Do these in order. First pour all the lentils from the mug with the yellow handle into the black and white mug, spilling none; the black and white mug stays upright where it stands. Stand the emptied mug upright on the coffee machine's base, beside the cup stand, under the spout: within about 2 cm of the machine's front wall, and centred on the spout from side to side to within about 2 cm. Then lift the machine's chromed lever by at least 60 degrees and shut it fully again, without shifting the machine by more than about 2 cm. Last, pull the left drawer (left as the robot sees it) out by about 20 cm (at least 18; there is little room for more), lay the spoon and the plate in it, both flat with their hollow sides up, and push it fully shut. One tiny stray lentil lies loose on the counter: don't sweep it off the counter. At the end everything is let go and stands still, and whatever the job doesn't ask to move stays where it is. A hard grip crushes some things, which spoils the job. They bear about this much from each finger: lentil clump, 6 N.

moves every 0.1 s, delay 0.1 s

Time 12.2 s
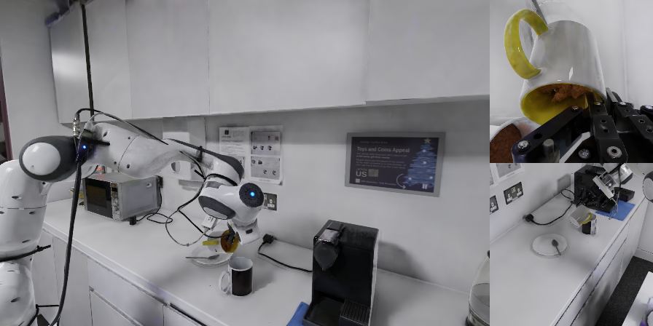C506 R489593469479561577540433563008e389515402

R519505492519499516492
R517505493517499515492
R515505494516499514492
R512505495514499513492
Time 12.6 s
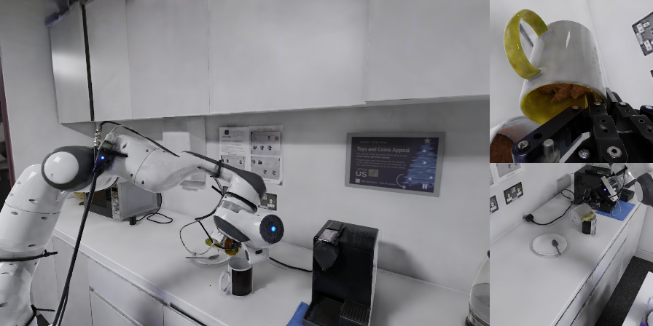C506 R493592466471540587551429549008e401522403

R511504496513499512492
R510504497511499511492
R509504497509500510492
R508504498507500509492
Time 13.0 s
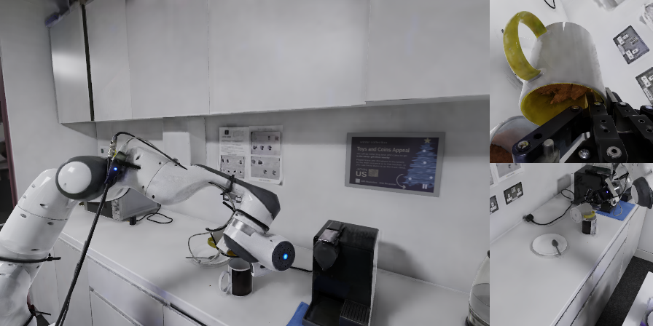C506 R495592464466523591558429539008e409528402

R507503498507500509492
R506502498507500509492
R506502497507500509492
R507503497506500510492
